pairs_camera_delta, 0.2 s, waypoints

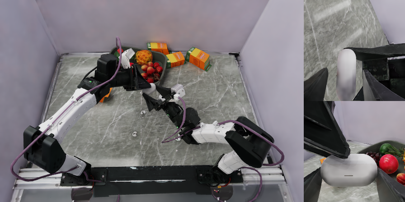R -1 -43 845, -61 -79 6, 72 -52 47, 68. L -28 -70 842, 81 -17 56, 57 3 -82, 44. Camera 961, 1 -53 -85

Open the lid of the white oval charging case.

R: grip=-41 | L: position x=+0 y=+0 z=+0 grip=-1
